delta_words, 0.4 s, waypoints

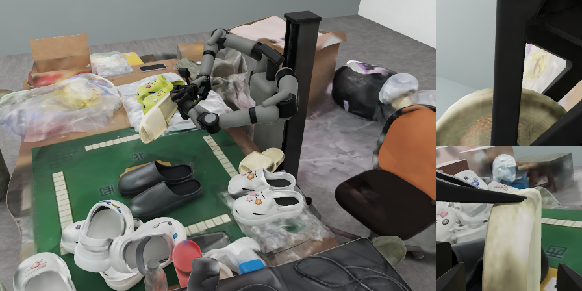R -179 773 1479, -49 -7 -87, -86 20 47, 50. L -180 770 1470, -63 3 78, 32 92 23, 75. Camera 1013, 0 56 83, 100 0 0

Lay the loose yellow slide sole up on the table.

R left 1 near 5 tipaway 0 close 44 L down 1 tipaway 0 close 40
